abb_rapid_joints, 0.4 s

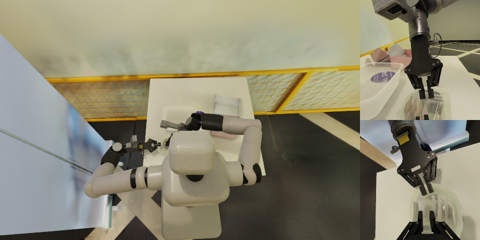R joints 66 24 -95 -97 79 43 9, 284 139 87, -17 63 -76, 93 -17 -34, 11. L joints 1 59 37 -76 -50 -38 -68, 290 193 67, 15 -97 -17, -99 -15 -1, 7. Camera -163 47 1290, 46 0 -89, -4 -100 -2
T_ROB_R: MoveAbsJ [66.5,24.2,-94.9,-97.1,78.7,42.8,9.4], vmax, fine, tool0;
T_ROB_R: g_MoveTo 11.1;
T_ROB_L: MoveAbsJ [1.4,59.3,37.3,-76.3,-50.0,-37.6,-68.4], vmax, fine, tool0;
T_ROB_L: g_MoveTo 6.6;

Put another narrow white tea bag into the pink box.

T_ROB_R: MoveAbsJ [66.3,23.2,-95.3,-95.8,78.8,42.3,9.3], vmax, fine, tool0;
T_ROB_R: g_MoveTo 10.8;
T_ROB_L: MoveAbsJ [1.4,59.3,37.5,-76.0,-49.7,-37.4,-68.5], vmax, fine, tool0;
T_ROB_L: g_MoveTo 7.1;
